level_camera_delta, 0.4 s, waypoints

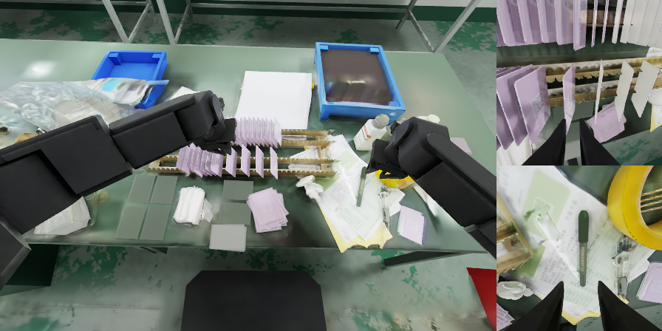R 343 525 279, -4 100 3, 93 5 -36, 35. L -58 505 333, 25 97 -2, 97 -25 -3, 13. Base. Camera 618, 0 87 50, 100 0 0

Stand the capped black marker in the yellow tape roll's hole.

R494520495498499501501 L498495504501500500501
